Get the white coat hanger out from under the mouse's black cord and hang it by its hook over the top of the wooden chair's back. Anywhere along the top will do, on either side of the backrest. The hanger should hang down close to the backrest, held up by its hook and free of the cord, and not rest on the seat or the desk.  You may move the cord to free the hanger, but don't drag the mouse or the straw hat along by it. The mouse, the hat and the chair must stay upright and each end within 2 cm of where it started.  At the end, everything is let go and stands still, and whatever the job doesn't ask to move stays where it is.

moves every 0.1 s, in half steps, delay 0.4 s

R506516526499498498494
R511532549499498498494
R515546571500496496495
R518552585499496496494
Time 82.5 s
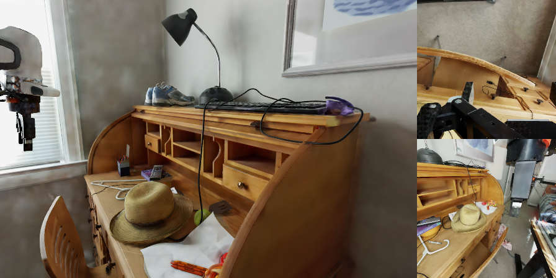C511 R356543410486599500427489568085e321441305

R521556593499496496493
R524554594496498495494
R524552596498498494494
R523552598498498494494
R522550596499500496495
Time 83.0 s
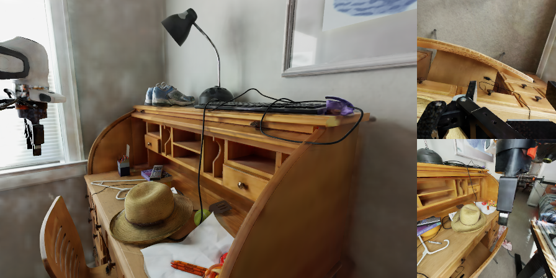C511 R357549418487599502426489566075e325440313

R522552596499500496494
R523552598499500496494
R522552596498498494494
R521552599498498494494
R519554600499498496493
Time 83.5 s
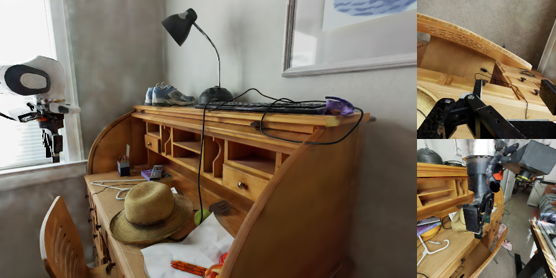C511 R360559433490599501424492564066e335442329

R519552600500500496493
R519554600500500496492
R521554599500500494494
R521554599500498494495
R524556600500498494494
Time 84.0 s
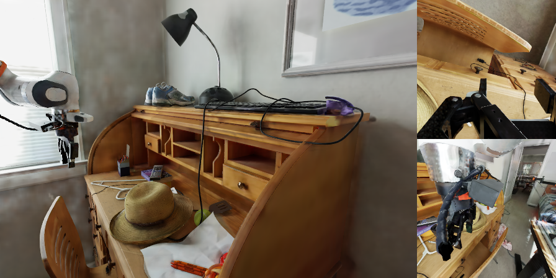C511 R363568448492600500422494562054e344448345

R526556599500500494494
R525556598500500494495
R527556597498500494494
R527556597497500493494
R527552591497500493494
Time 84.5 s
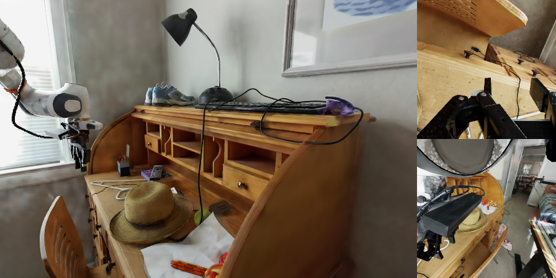C511 R366578463494600501420495560044e350458358

R521540571495500493500
R519534559495500493493
R518526553495500493494
R518522547498500494494
R518520540498502494500
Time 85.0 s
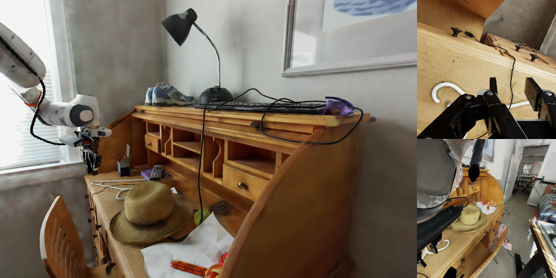C511 R369588478496600502419496558035e353470371

R518518534496502495500
R515516528495502493500
R514514525495500493500
R513512523495500493500
R512512521496500495500
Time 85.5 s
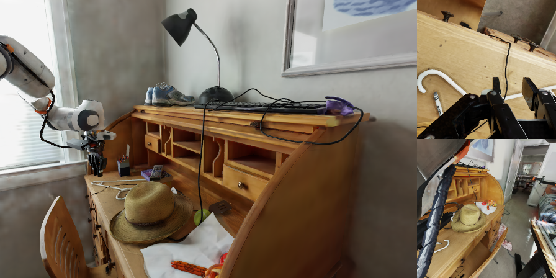C511 R370593487497600502418496558029e354479377

R512510519496500495500
R512508515496500495500
R512504508496500495500
R510502505496500495500
R510500503496500495500
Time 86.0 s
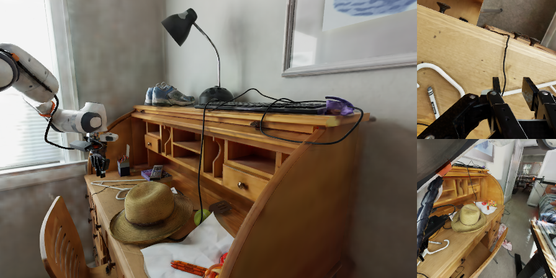C511 R371595490498600502418497557029e354484380

R509500501496500495500
R509500501496500495500
R507500502496500495500
R504500500
hold
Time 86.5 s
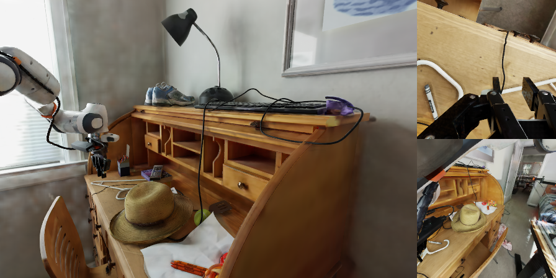C511 R372596492498600502418497558029e355486381

hold
hold
hold
hold
hold
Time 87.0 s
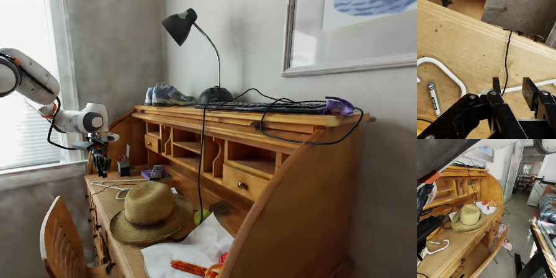C511 R372596492500600500418500557029e354487382

R496530500500498500500
R493554498500494500500
R491564499500492500500
R493568503503492501500
R495558508504492500500
R498548511506492500500
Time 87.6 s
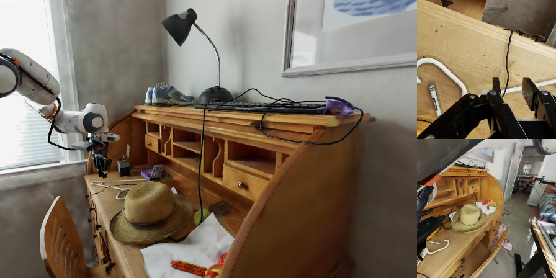C511 R373597491500600499418501557029e354487382

R498536511506492500500
R500524511504492500500
R500520511504494500500
R502518512504494500500
R502520512504494500500
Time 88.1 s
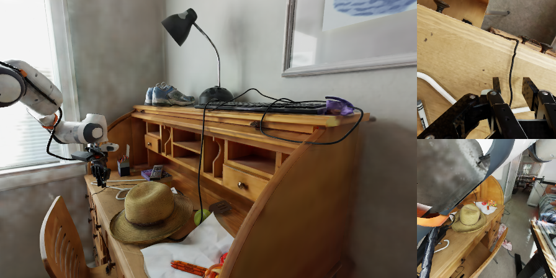C511 R371608490500600498417501556029e354492384

R502522512506494500500
R502522512506494500500
R502518510504494500500
R502510510504494500500
R500504511504494500500
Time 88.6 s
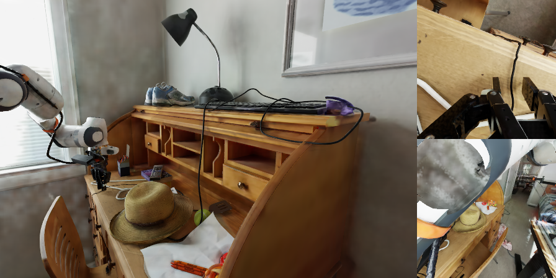C511 R371612490500600498417501556029e354495385

R502502510504494500500
R502502510504494500500
R501502508504494500472
R501502508504494500472
R500502504503496501474
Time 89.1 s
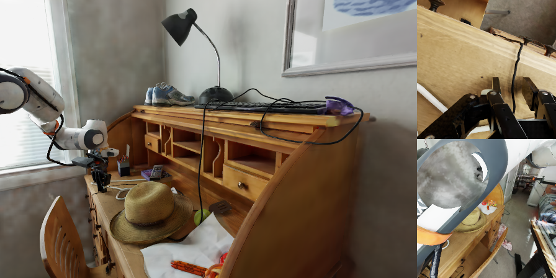C511 R371614490500600498417501556029e354496386

R499502503503498501484
R498500501501500502494
hold
hold
hold
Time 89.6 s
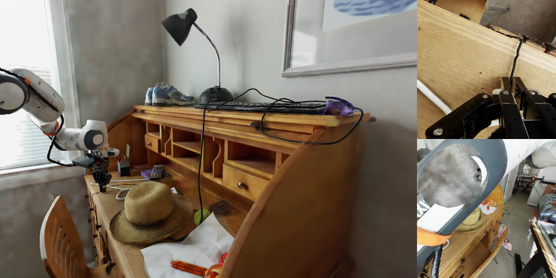C511 R371615492500600500415500553005e354497386

hold
hold
hold
hold
hold
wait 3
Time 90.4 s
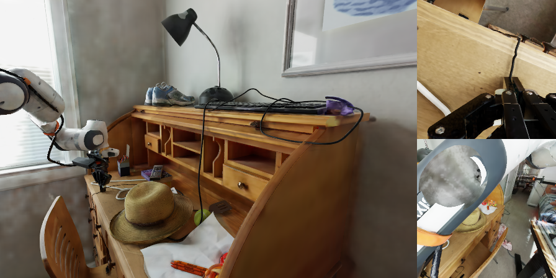C511 R371615492500600500415500553002e354497386

R501466497
R500434496
R503398480
R502374461497502499499
R503362430496504500499
R502362405496506501499
R500382380496506501499
R499400361494508502499
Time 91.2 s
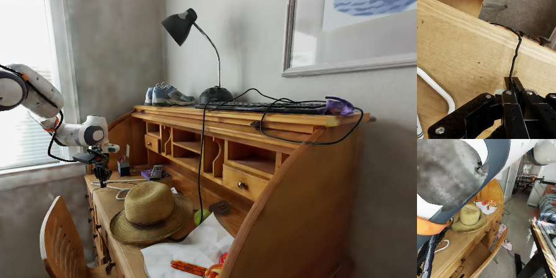C511 R372607493500600502416499554002e354492384

R499438354494508500499
R495466356496506501499
R494486369500506500499
R494502376500506500499
R496508379502506499499
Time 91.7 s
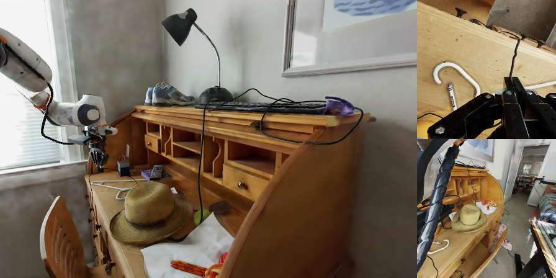C511 R375586482500600501418499557002e353473373

R497512381502506499499
R496506407
R497510411502504499499
R499518410502504499499
R502524407502506499499
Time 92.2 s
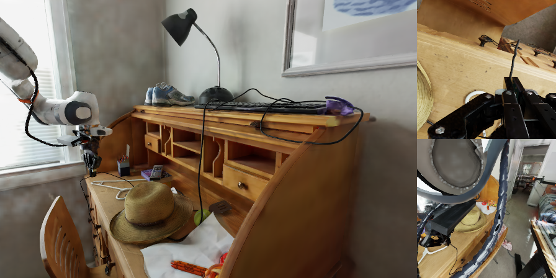C511 R377585462499600499421500561002e352461362

R504538406
R506546410502504499499
R505546419
R504552428503504497499
R505558431
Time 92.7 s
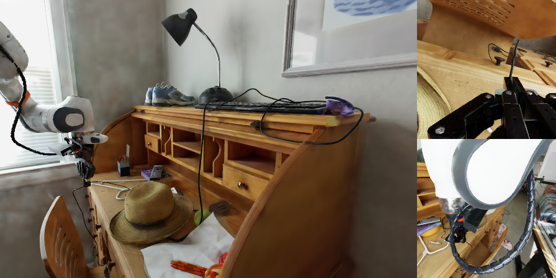C511 R378590447499600499423500564002e352456356

R506560438
R507566441501502497499
R508566450
R509560458
R507548469
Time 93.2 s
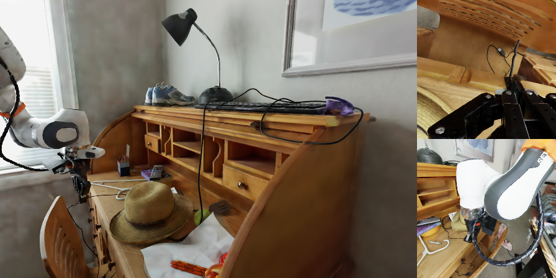C511 R381601434499600500425500567002e353456354

R508538476
R508532482
R507526484
R506522487
R504520488
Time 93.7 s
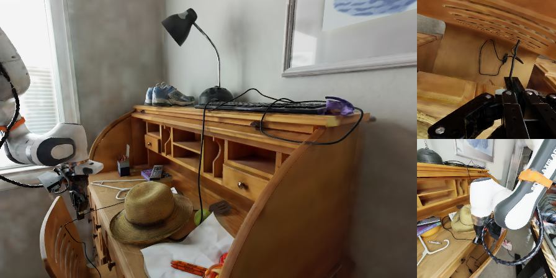C511 R382611426499600499427500568002e356458357

R502520489
R502520489
R502520489
R500514489
R499508492
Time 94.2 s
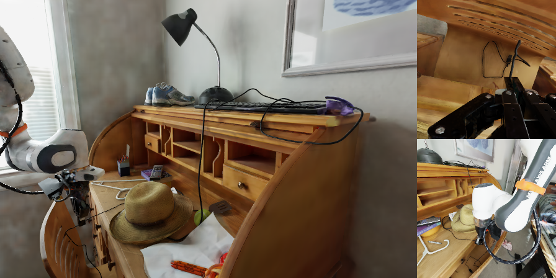C511 R384616423499600499427500568002e358461359

R496504495
R497502497
R497502497502496499527
R496502495502498499527
R495500498500500500524
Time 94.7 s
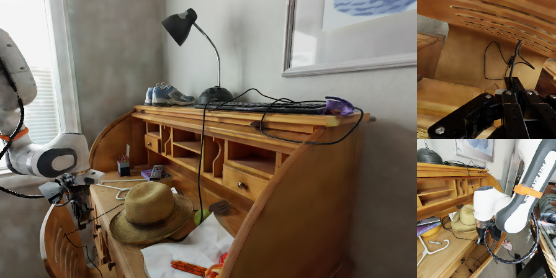C511 R385619422499600499427500568002e359462360

R494500500500500500515
R494498502501502502506
R494498502
hold
hold
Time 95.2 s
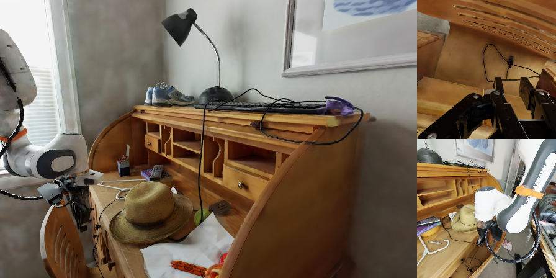C511 R385619421500600500426500567026e360462360

hold
hold
hold
hold
hold
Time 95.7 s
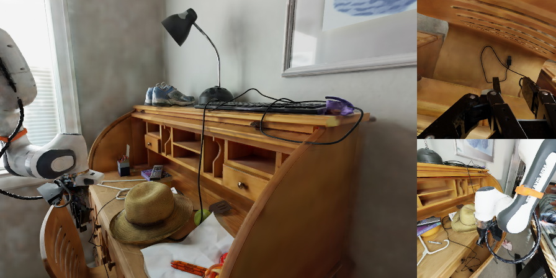C511 R385619421500600500426500567029e360462359

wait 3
R501462502
R501426502
R504408522499490498500
R506404538497480499500
R507426562497468499500
R512452579496462501500
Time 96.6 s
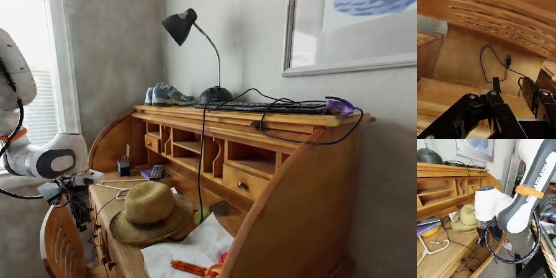C511 R385618422500600501426499568029e360462359

R514476580496464501500
R517490588496462501500
R520500595496460501500
R520506591496462501500
R522506596496460501500
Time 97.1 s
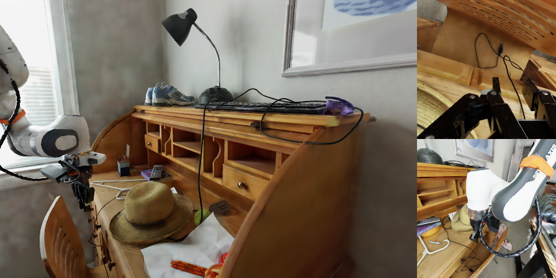C511 R385604431501600502419500558029e356457354

R524506600494458502500
R524504594494460500500
R524504600496460500500
R525504602496458500500
R522506596496460500500
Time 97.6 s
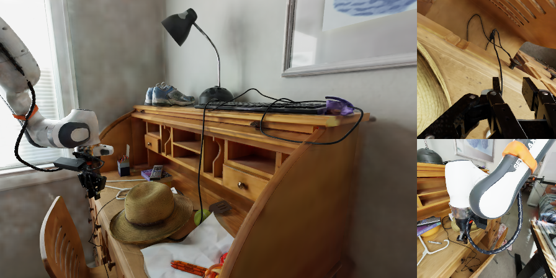C511 R387600446500600502409499541029e358461359

R524506600496460500500
R523506598496460500500
R522508595496462500500
R518512573497470499500
R516514564497474497500
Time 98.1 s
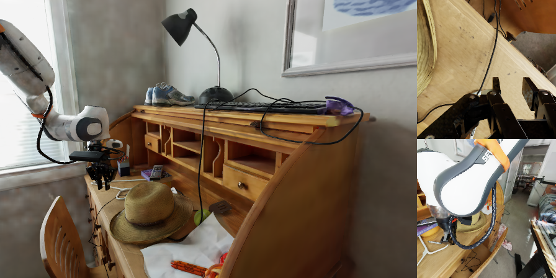C511 R389598462500600502402499520029e362468365

R515514556495476498500
R514510553495476498500
R513510549495478498500
R512510541497480497500
R512512536497482497500
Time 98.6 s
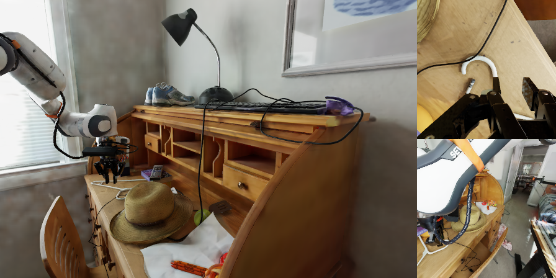C511 R391597475499600502400499503029e364477371

R510512532497484497500
R510512531495484498500
R509512529495484498500
R508512525497486497500
R507512519497488497500
